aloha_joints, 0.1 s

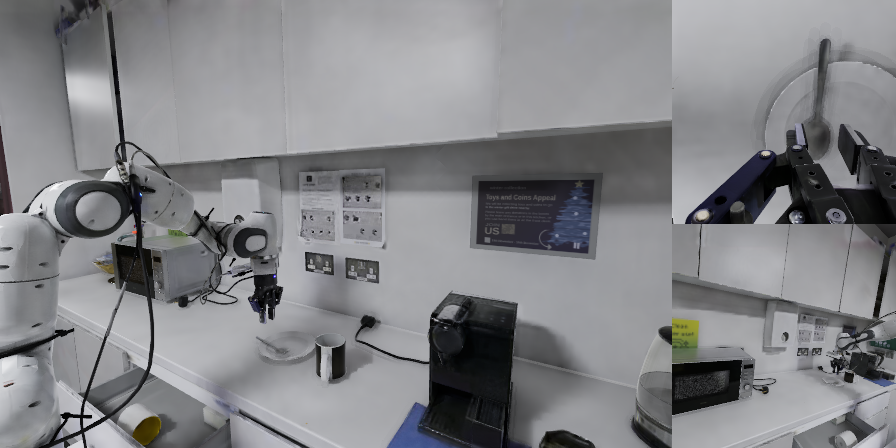R joints -10 8 10 -113 0 121 88, 589 3 117, 1 2 -100, 100 3 1, 32. Camera -100 -776 551, 80 58 -13, 58 -81 -2
[-0.168, 0.131, 0.171, -1.971, 0.002, 2.114, 1.534, 0.36]

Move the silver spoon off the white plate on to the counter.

[-0.166, 0.179, 0.167, -1.930, -0.024, 2.113, 1.562, 0.36]
